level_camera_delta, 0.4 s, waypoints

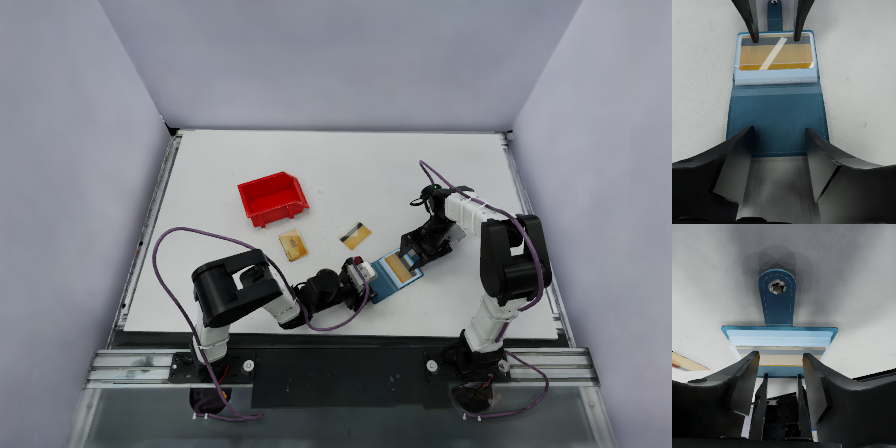R 198 921 435, -17 98 -10, 50 0 -86, 45. L 87 927 369, 83 32 45, 48 0 -88, 50. Camera 946, 0 86 51, 100 0 0

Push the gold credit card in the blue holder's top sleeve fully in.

R476506481500500499499 L497509498498499503501
